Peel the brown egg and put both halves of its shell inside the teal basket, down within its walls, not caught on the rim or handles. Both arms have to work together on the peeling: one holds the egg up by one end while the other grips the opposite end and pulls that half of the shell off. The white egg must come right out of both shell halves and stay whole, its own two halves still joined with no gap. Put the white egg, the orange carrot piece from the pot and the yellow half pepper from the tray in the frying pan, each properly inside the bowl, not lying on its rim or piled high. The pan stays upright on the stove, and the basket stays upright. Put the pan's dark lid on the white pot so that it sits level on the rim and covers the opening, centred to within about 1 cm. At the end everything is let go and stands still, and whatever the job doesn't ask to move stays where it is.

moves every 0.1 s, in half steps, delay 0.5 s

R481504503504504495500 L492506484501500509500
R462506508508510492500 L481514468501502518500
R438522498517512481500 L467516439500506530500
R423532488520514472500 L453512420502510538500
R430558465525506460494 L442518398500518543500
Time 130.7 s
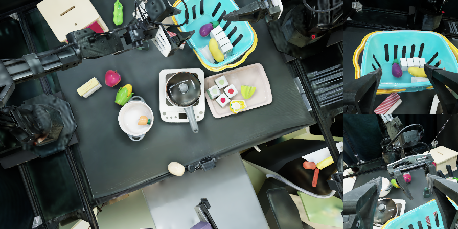C587 R524640326404509472474520595067 L508672329581541542550490414066

R443568450526502459494 L436522387496522546500
R467542460518496471500 L455514421492514529500
R484544450516488467500 L453514420491516527495
R492560436515484459500 L442518409492524531495
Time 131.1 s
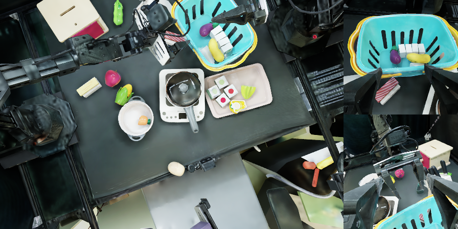C587 R515646326405524480483514598067 L503677320574555540549497413066

R508574408513478451500 L429520389488532534495
R518574397513472453500 L429518378486536533500
R528560401512468460500 L425516378483538532500
R532548407510468465500 L422514379483540530500
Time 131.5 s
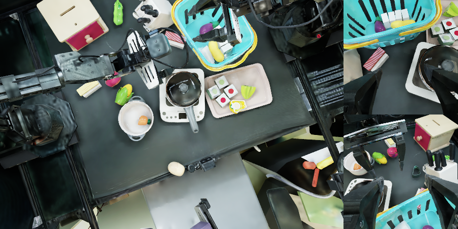C587 R508661318417553484481499598061 L492682302561574529536507407063

R529530425504474474495 L425510389483538525500
R522516440501480481495 L429508399482536523500
R509498467499490493500 L443504423484530517500
R499484482 L455502441488524513500
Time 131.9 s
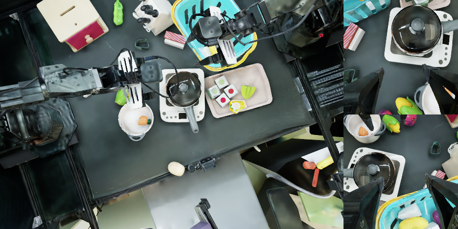C587 R513677302440577478463498593061 L479686281548587509512504401059

R492478492498498506500 L475500466493514506500
R492478494498498506500 L489500485497506503500
R492478494498498506500 L497500497
R490476494498498506500
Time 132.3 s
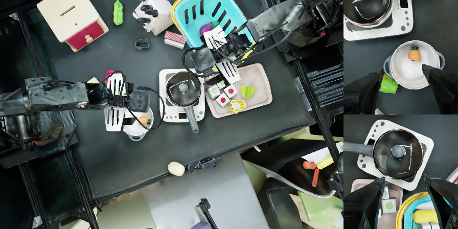C587 R517683293454585475454501589057 L468687266537593493492496400059

R493480495
R496486498
R498490499
R500494500
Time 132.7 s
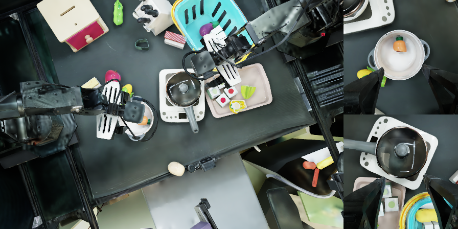C587 R517683293454585474454502589057 L465687262534593488487492401059

R498496499
hold
hold
hold
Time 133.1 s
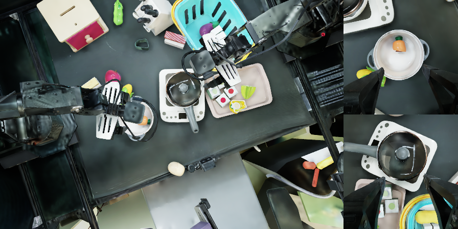C587 R517681293453584474453501588057 L465687262534593488487492401059

hold
L504514500500498504495
L509528499499496508495
L515550500499494513493
L522562498498494514495
R493512495500500500495 L528566496500496511500
R482520491499500502495 L529564497500498506500
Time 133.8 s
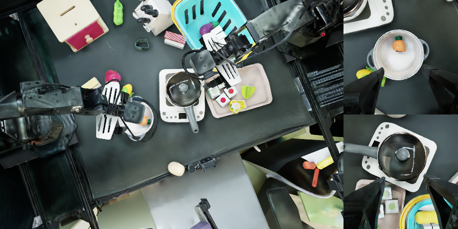C587 R516681292453584474453501588057 L465688262532594488487492401056

R469534485500500500491 L530558495
R462546482500500500493 L528554494
R462550482500500500495 L523546492
R464548483 L518540494
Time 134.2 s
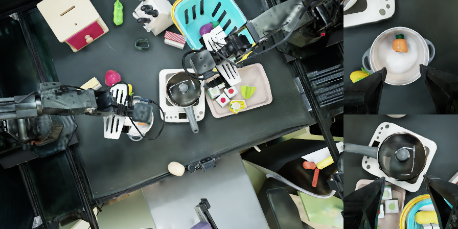C587 R516681292452584473453501588054 L466700261524596488491490401051

R471544486 L515534495
R477538488 L513534495
R484528491 L511526494
R489522495 L512520496
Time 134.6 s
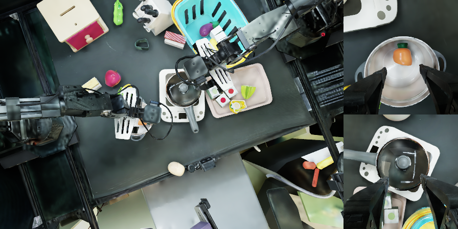C587 R511687289452584473453501588046 L470708261524596488492490401051

R492514499 L510510497
R496506500 L509504499
R497506501501502498485 L509500499501500498487
R498504499500502500485 L507500499501500498487
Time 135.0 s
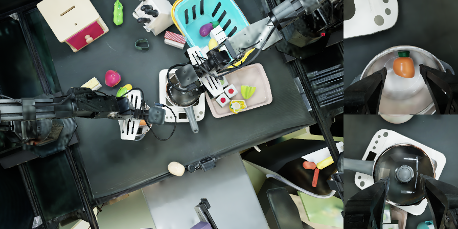C587 R506694287452584473453501588045 L472714260524596488492490401051

R499506502501502498492 L507498499501500498493
R501506503 L507498499
L505498498
R500500500 L500500500
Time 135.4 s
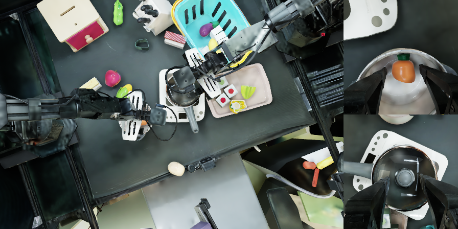C587 R506695286452583473453501588039 L472715260524596488492490401045

L500500500
hold
hold
hold
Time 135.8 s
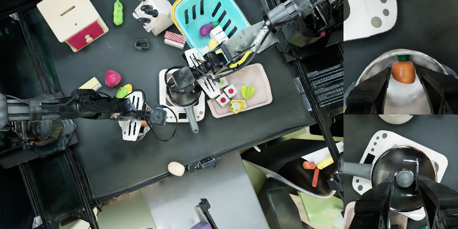C587 R506695287452584473453501588031 L473715260524596488491490401038

R498498499499500502469 L498500499499500502462
R500500500499500502469 L498500499499500502462
R500500500499500502475 L498502499499500502470
R502500501500500500476 L500500500500500500471
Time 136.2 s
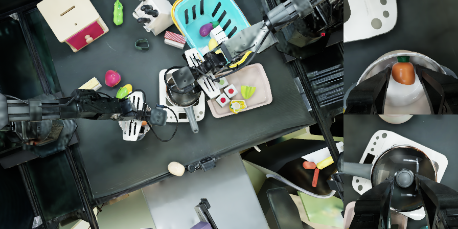C587 R506695287452584474453501588031 L473715260525596488492490401038

R502500501500500500476 L500500500500500500471
hold
R502488501 L495480502
R502476501 L488462504
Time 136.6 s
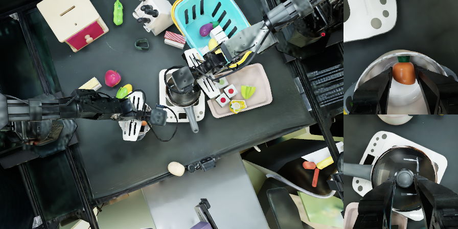C587 R505695287452583474453501588026 L473715260524596488492490401030

R502424501 L481426509
R496372498 L477400514
R526360495 L484376528
R560376496 L489366537
R602420488 L537400556502494496490
R629462486 L581436570502492496490
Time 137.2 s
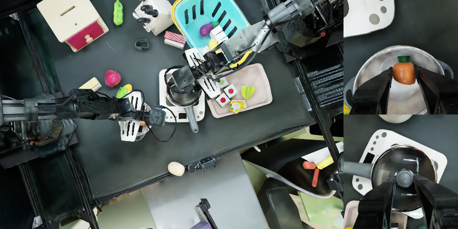C587 R506692287453585474453501588026 L470710259522597488491489401030

R650494488 L612474581501492498490
R650504493 L620490582501494498490
R640508497 L614498575
R626508498504496500490 L607496570501494498490
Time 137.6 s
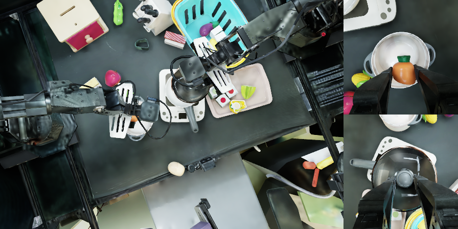C587 R514671286451583474455502589026 L470690264523596488491489401030

R597510501506496500490 L583494556
R575512503506496500490 L565492546
R541512506506498500490 L537492530
R517510507 L518490518
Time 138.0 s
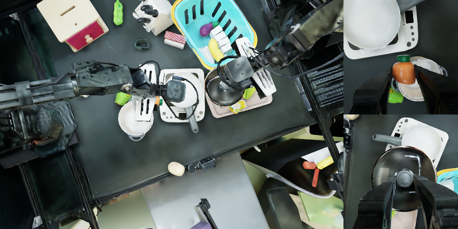C587 R542669284451583473455503589026 L492689278523597489496489401030

R502510505 L508488512
R500512504 L504488510
R500512504 L503490510
R500512504 L503488510
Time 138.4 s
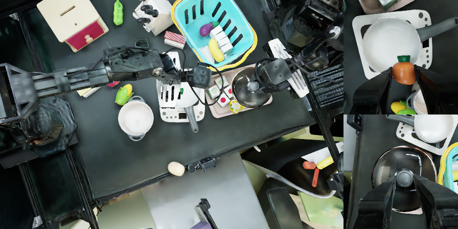C587 R554669283451583472453502588026 L502689283523597489497489401030

R501508503 L503490508
R499504502 L501492507
R500502500 L501492503
L501494503
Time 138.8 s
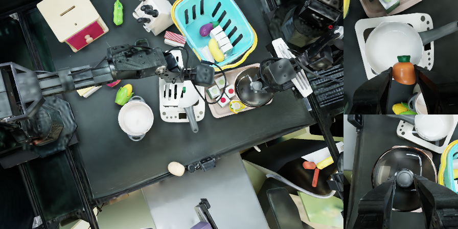C587 R555669284451583473453501588026 L502689283523597489497489401030

L501494503
L502496501
L502496501
L500494500
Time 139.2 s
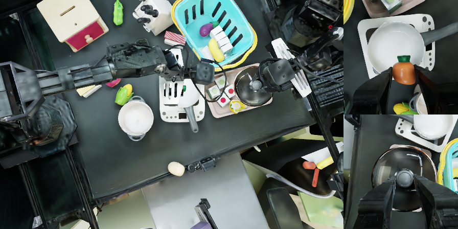C587 R555670284451583474453500589026 L502689285523597489498489401030

L500494500
hold
hold
hold
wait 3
